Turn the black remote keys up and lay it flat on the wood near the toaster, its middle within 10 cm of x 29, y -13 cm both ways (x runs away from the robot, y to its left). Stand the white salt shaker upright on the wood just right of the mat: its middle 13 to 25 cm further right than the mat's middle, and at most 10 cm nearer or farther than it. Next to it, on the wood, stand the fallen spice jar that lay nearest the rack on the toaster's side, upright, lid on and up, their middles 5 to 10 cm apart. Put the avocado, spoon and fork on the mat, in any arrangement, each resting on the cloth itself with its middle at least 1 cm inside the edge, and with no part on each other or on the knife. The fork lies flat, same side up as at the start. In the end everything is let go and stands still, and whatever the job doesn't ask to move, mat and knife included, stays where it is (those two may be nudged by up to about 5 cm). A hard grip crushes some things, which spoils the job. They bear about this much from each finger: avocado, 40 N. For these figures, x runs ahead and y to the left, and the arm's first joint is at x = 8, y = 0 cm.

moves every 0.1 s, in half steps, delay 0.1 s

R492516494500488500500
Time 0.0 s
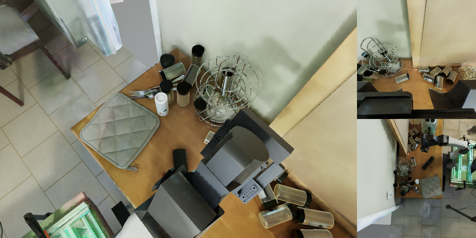C566 R532626278559561552566500425074

R482532487503478500500
R466558480503462500500
R458574474503452500500
R469554489503458500500
R467552496504454499500
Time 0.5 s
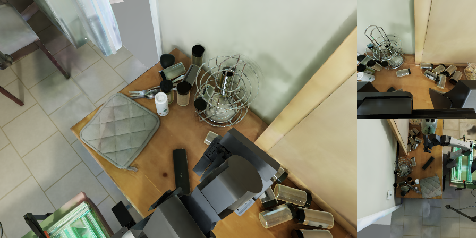C566 R528634273551561560575501434074

R467556496507452496500
R465560490504456499500
R459566484504456499495
R456564487506452497495
R456566484506454497500
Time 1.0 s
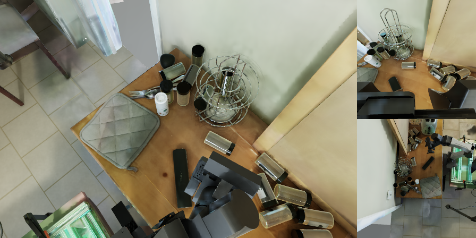C566 R523645269537559572588502453068

R452570483506452500500
R448572484507450499500
R448568484506454500500
R441570486504452501500
R443562488504454501500
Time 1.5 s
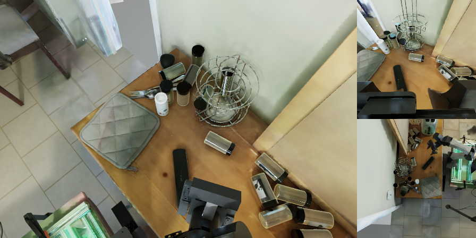C566 R518657264520557580597501475069

R446560488504458501500
R453548493504466504500
R459544496503470506500
R463538497503474506500
R465538496501478507500
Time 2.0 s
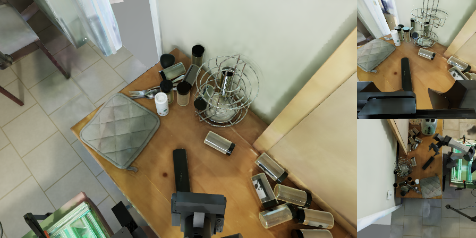C566 R513665262505556583600498496069

R465536496503480508500
R467532496503482508500
R469532497503484508500
R470530496503486508500
R470530496503486508500
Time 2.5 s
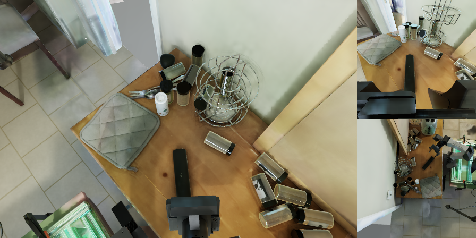C566 R510669262496556583600497506069

R475524497501490510500
R476520498503494511500
R480514500503496511500
R480514500503498511500
R482514501503498511500
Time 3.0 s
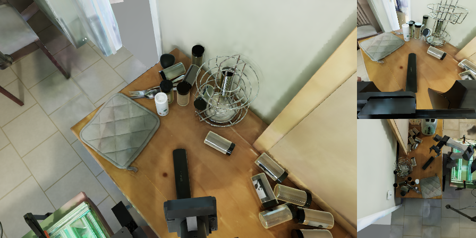C566 R509670261493556583599496511069

R483512500503500511500
R484510499501500510500
R490506499501500507500
R494502500
hold
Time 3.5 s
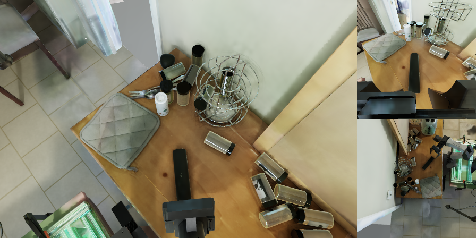C566 R507672261490554583599501511069

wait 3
R501506504
R500510508
R500512511
R503510514
R503508517
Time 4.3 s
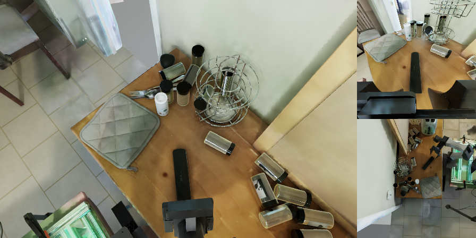C566 R506674261489554583599503511069

R506508517500498494500
R506508517499500493500
R507508516499500493500
R506510514499500493500
R507510513499502493500
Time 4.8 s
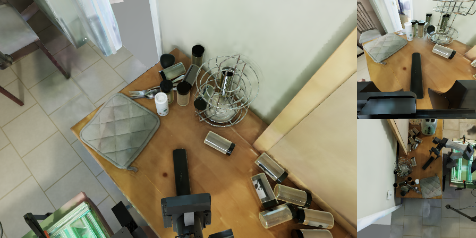C566 R505677265487553584599504513069

R508512511499502493500
R508512511497502494500
R511512509496502493500
R510514507496500493500
R511518503496502493500
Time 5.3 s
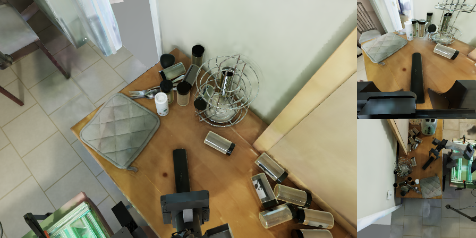C566 R505679267487553584599503513069

R510518501496502493500
R510520501496502493500
R510518501496502493500
R513518501496502493500
R513518501496500493500
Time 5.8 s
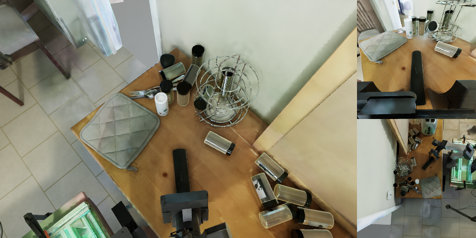C566 R504683267488552584599503513069

R513518501494500494500
R510524501496500496500
R500500500500500500500
R500500500
hold
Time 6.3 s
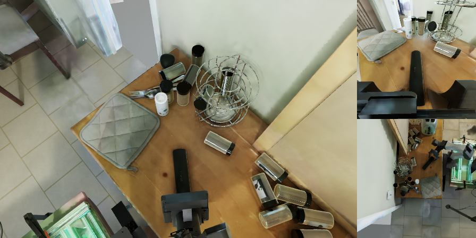C566 R505683267488552585599502513068

hold
R499500501499500501494
R497500500499500501494
R499500501499500501488
R500500500500500500488
R501500499499500499494
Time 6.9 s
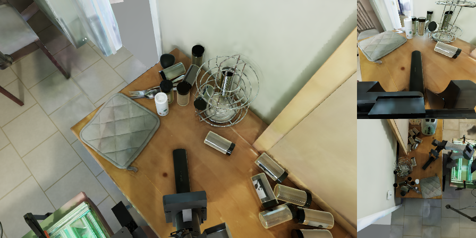C566 R505683267488552585599502513050

R500500500499500499488
R503500500499500499488
R506502500499500496488
R506500500499500496488
R506502500499500496494
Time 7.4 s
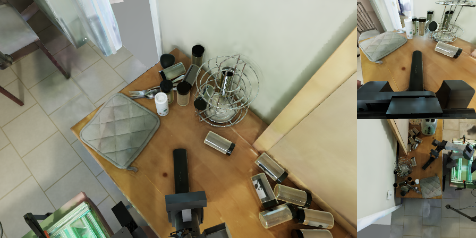C566 R504683267487551585599503513041

R506502500500500497494
R504472499499500499494
R504444499499500499504
R504446499
R501458501
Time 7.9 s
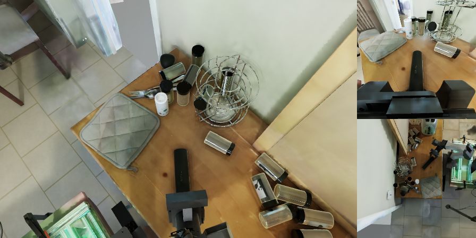C566 R505680267488553584599502512040

R492480500
R489488500
R493486501
R497484503
R501486504
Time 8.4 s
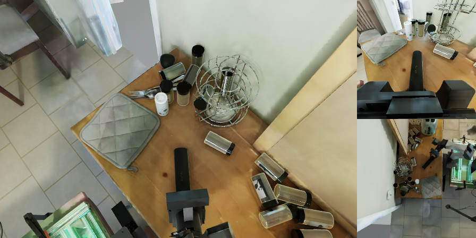C566 R505678267488554584599504512040

R503488506
R501492504
R501496504
R501496504
R500496503
R500496503
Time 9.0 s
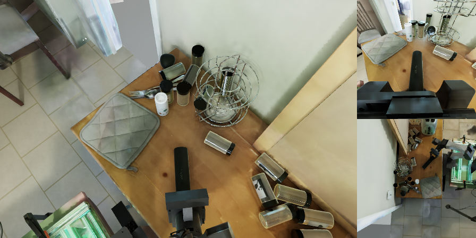C566 R505677267488553584599503512040

hold
hold
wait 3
R504498499500508508500
R506494497501514516500
R508490497503522528500
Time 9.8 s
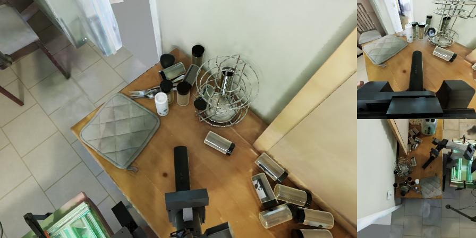C566 R505676267488552585599503512040

R510490496503528540500
R509492494503532548500
R504490493503534551500
R501490493503534554500
R501488493504534555500
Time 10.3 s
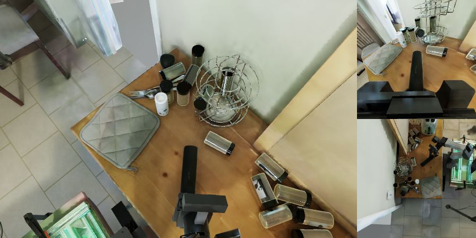C566 R507674266492548587597522496040

R501488496504534555500
R500486494504534555500
R500484494504534555500
R501482496505534557500
R501482496505534557500
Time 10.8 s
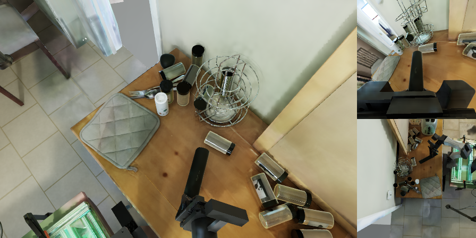C566 R508671265498544590585548478040

R501480496505534557500
R501478496507534558500
R503476497507534558500
R503474497507534558500
R503474497507534558500
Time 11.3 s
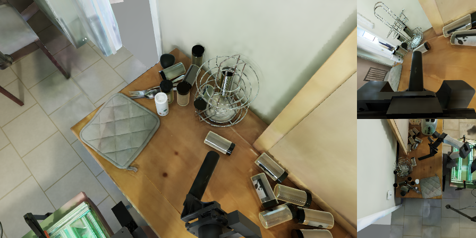C566 R509667264504541591562570465040

R503472497507534558500
R504472496508534559500
R506470497508534559500
R506468497510534558500
R504466499510534558500
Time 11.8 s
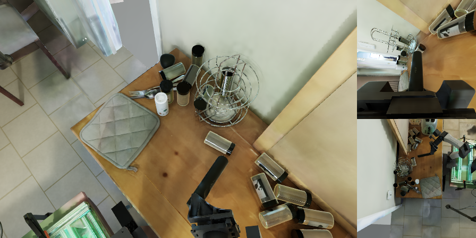C566 R510661263510540591532585459040

R504466499510534558500
R506464497510534558500
R506460497511534557500
R506458497511534557500
R504458499512534555500
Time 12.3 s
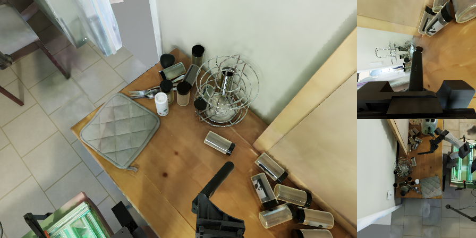C566 R511655263516540590497592460040

R506458497512534555500
R507460496512534555500
R510464496511534557500
R511466494511532557500
R514472494511532557500
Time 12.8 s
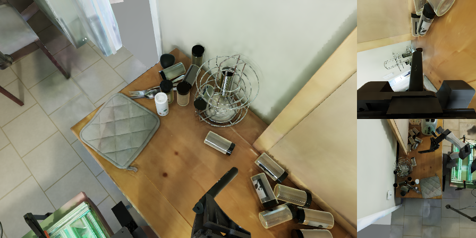C566 R512648262523540589464588470040

R516476493511534557500
R517482492511534557500
R518484490511534554500
R523490489510534555500
R526496489510534555500
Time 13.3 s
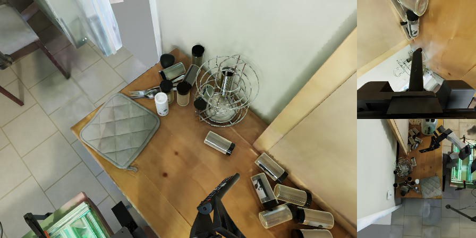C566 R514643262527541587438577483040

R528502486510534555500
R531508486510534555500
R534516483508534554500
R535522482508532554500
R537530480508534554500
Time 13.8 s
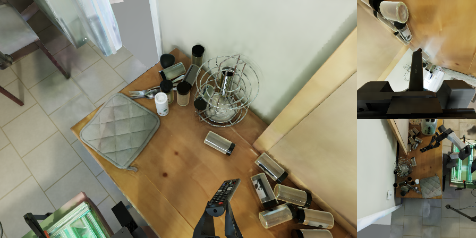C566 R519639261530542585416554503040

R538536482508534557500
R540542480508534559500
R540542480508534559500
R543544478508534559500
R543546478508534559500
